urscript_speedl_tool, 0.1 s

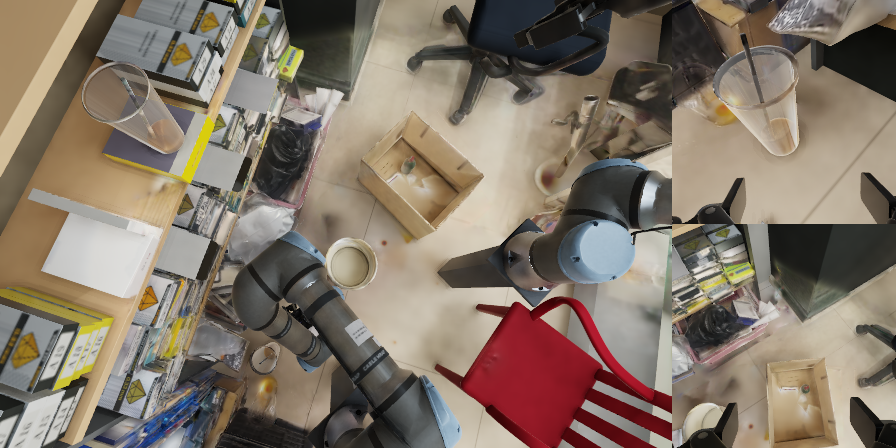R 298 403 389, -32 88 37, 75 0 66, 87. L -181 1265 -149, -56 72 -42, -50 11 86, 88. Camera 1410, 0 98 21, 100 0 0

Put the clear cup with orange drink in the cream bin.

speedl(in_tool([0.000, 0.000, 0.000, 0.00, 0.00, 0.00]), a=5) # right
rq_move(1) # right
speedl(in_tool([0.021, -0.012, 0.059, 0.07, 0.06, -0.28]), a=5) # left
rq_move(0) # left
